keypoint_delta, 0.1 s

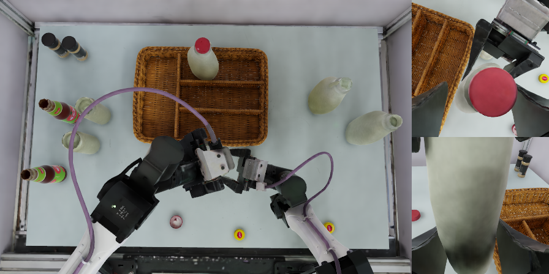R 15 812 23, -97 -12 22, 23 -9 97, 49. L 14 714 24, 77 58 26, 33 -2 -94, 72. Camera 1008, 0 99 11, 100 0 0

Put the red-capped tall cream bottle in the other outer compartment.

R505501512505501511492515475 L503504507515477501512477509
